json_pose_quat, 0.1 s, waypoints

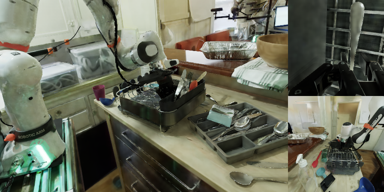R 569 10 64, 15 -31 -94, -41 84 -34, 24. Camera 182 -657 484, 31 85 -43, 92 -39 -10
{"arm": {"position": [0.569, 0.010, 0.064], "rotation": [0.038, -0.222, 0.959, -0.169], "gripper": 0.024}}

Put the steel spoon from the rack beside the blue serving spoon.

{"arm": {"rotation": [0.042, -0.224, 0.959, -0.171], "gripper": 0.000}}
